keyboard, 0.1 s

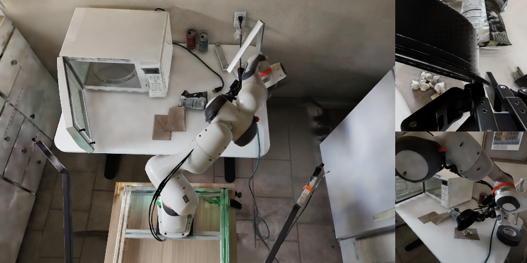R 166 1321 884, -73 69 0, -6 -7 100, 11. Camera 1428, 0 89 45, 100 0 0

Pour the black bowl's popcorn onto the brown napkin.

> x11
